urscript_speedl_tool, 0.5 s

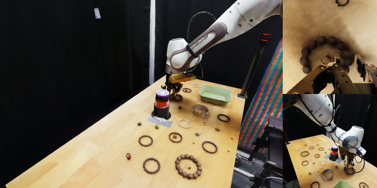R 180 468 775, 0 100 0, -96 0 -29, 32. Camera 484, 0 50 87, 100 1 0

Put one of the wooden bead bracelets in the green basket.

speedl(in_tool([0.000, 0.003, 0.001, -0.01, 0.00, 0.00]), a=5)
rq_move(255)
